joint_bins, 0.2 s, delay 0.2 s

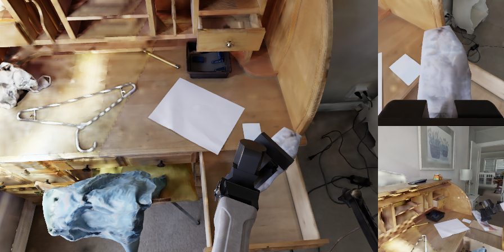R joints -24 95 58 -7 21 22, 364 -209 243, 48 -60 -64, -80 -60 -4, 4. Camera 156 -11 912, 48 -3 -87, -6 -100 0

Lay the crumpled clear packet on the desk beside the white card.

114 149 154 122 86 91 0
